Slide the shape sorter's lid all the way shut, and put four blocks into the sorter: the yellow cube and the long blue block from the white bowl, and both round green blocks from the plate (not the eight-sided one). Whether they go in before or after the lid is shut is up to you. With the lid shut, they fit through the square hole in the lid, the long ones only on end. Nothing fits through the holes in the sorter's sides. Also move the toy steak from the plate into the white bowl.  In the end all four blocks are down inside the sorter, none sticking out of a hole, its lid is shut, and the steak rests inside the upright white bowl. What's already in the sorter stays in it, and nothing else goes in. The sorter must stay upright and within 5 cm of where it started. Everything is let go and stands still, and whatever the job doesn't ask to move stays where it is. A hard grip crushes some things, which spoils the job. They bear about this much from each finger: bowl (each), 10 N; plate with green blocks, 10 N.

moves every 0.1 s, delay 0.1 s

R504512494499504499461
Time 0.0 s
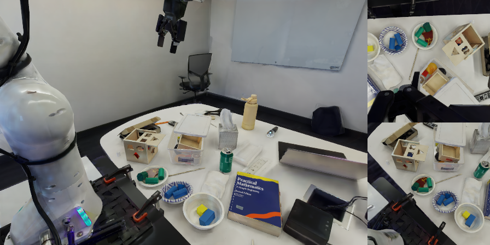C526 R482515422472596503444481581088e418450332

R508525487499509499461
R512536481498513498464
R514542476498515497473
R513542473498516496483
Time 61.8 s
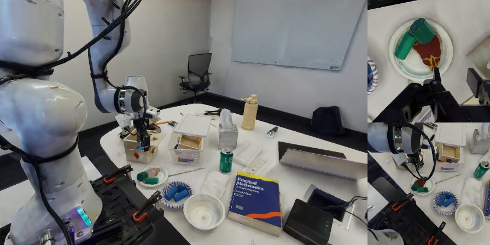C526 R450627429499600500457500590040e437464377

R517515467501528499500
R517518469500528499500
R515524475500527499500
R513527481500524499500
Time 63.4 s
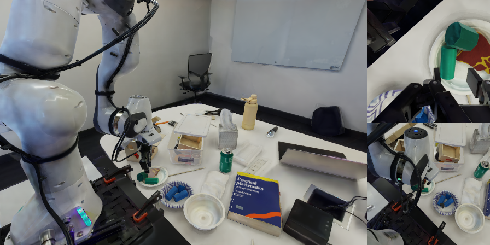C526 R455642412499600500501500600040e443473387

R510510507
R510509507
R510508507
R510508507
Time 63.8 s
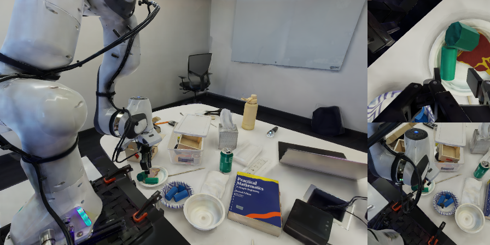C526 R456642412499600500502500600040e444474388

R508507505
R505506503
R503504501
hold
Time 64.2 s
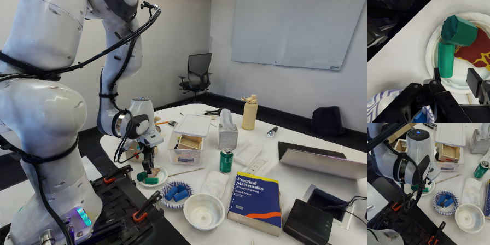C526 R458644413500600500504500600040e445476389

hold
R499498500
R499498500
R499498500
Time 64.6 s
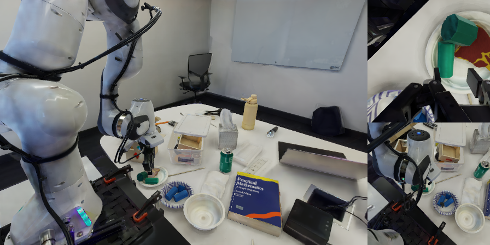C526 R458645413500600500503500600040e445477390

R500498499
R500498499
R500498499
R500498499
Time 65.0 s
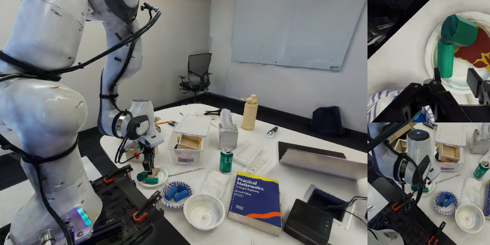C526 R458645414501600500503500600040e444476390

R499498499
R499498499
R499498499
R499498499
R499498499
R499498499
R499498499
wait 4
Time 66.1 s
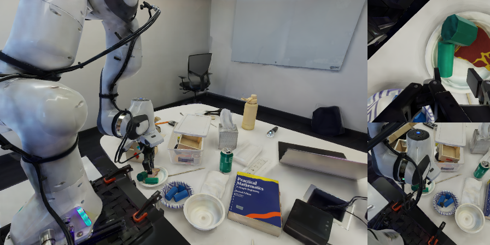C526 R458644413501600500503500600040e444476390

hold
R500507500
R500514500
R500521499
R500527499
R501531501
R502532504
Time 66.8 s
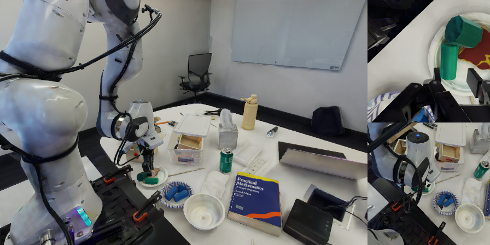C526 R457647412501600499503501600040e445479392

R502527506
R502525506
R502522506
R501521506
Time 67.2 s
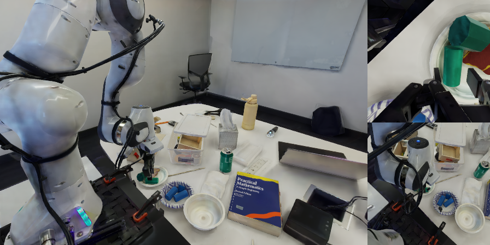C526 R458652411501600499503501600040e447484395

R501520506
R501521506
R501518506
R500518505
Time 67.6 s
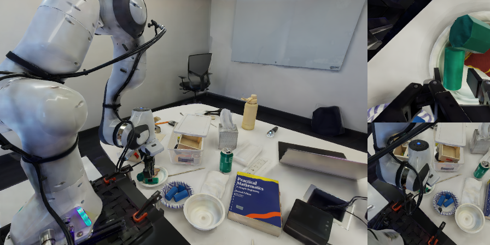C526 R458654412501600499503501600040e447486397

R500517505
R500516505
R500514505
R500512505
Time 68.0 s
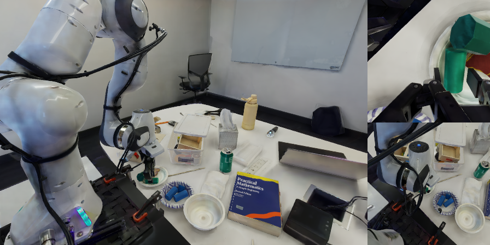C526 R458656412501600499503501600040e448488398

R500511505
R499511505
R499510504
R500508503
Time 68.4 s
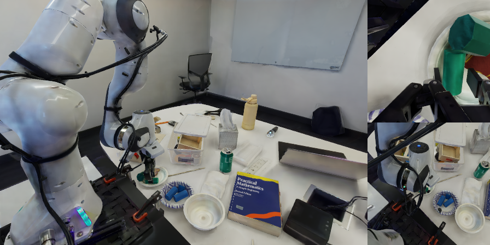C526 R458658413501600499503501600040e448490399

R501504502
R501501501
hold
R500498499
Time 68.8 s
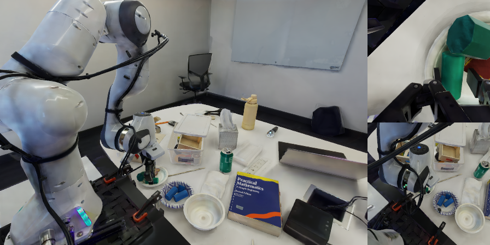C526 R458659413501600500503500600040e449491400

R500497499
R499497499
R499497499
R499497499
R499497499
R499497499
R499497499
R500497499
R499498499
R499498499
R499499498
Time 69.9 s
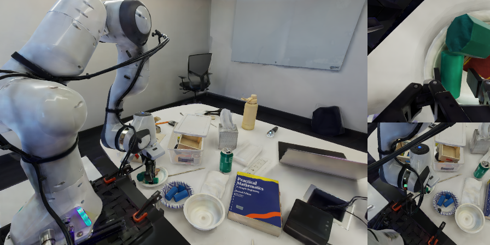C526 R458659413500600500503500600040e449491400

hold
hold
hold
hold
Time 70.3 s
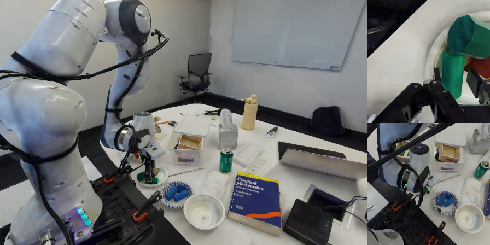C526 R458659413500600500503500600040e449491399

hold
R500500501500501500460
R500500501500501500460
R500500501500501500464
R500500500500501500472
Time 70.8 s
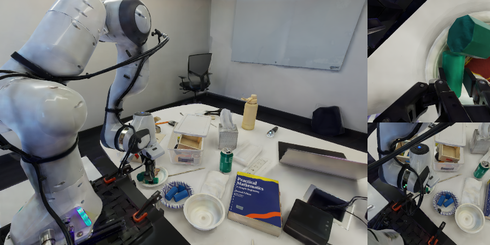C526 R458659413500600500503500600028e449491399

R500500500500501500472
R500500500500501500472
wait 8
R500496500
R500491500
R500475500
R500459499
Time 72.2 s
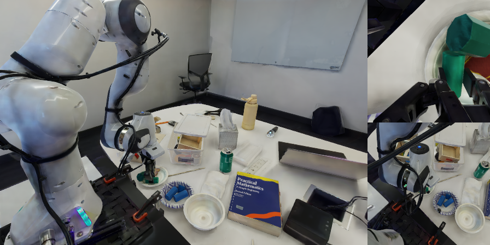C526 R458657413501600500504500600028e448488397

R499443498500495501490
R499432498499491501490
R497428499499482501490
R496428500499476500490
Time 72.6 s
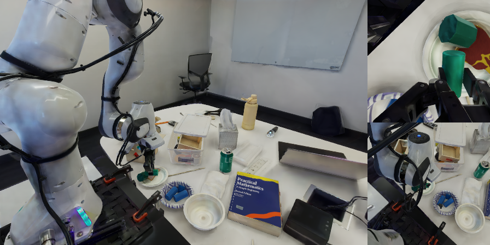C526 R458642415500600500499500600028e444475388

R493436505500473500490
R491443510500473500490
R487455519499473500490
R485464526499474500490
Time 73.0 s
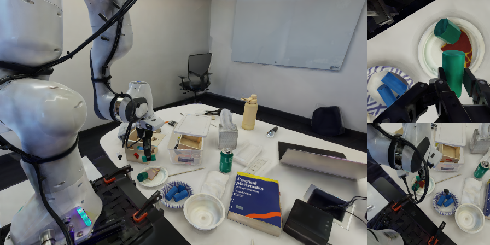C526 R455625419499600501475499597028e437462374

R485476532499474499490
R486485539499474499490
R486493543499474499490
R485499547499474499490
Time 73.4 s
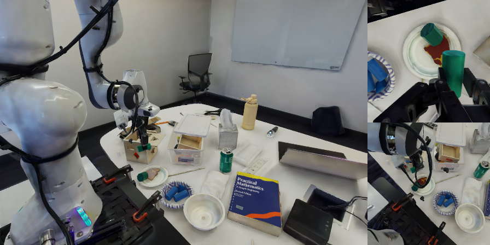C526 R449618428500600501454499589028e433459369

R484503548499474499490
R484506549498474500490
R484509550498474500490
R484510551498474500490
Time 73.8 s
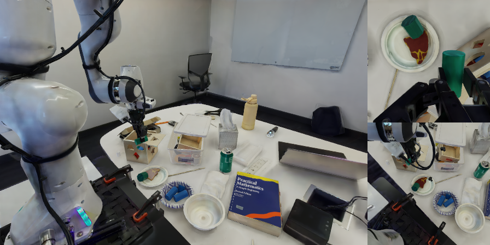C526 R443616440499600502434498576028e432460372

R484510552498474499490
R483510552498474499490
R483510552498474499490
R483511552499474499490
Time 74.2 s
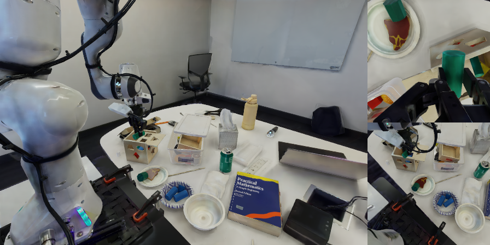C526 R437616453499600501419499558028e433463378

R483512552499474499490
R484513552499475499490
R490513539498481499490
R491517537498485499490
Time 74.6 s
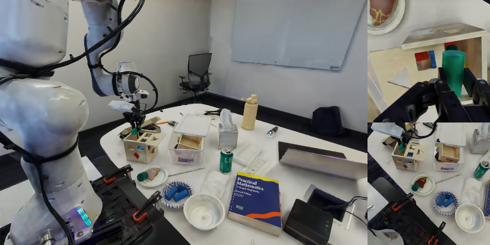C526 R431616466499600502408499540028e433468384

R493520534498487499490
R493520532499489499490
R496520525499491499490
R499519517499494499490
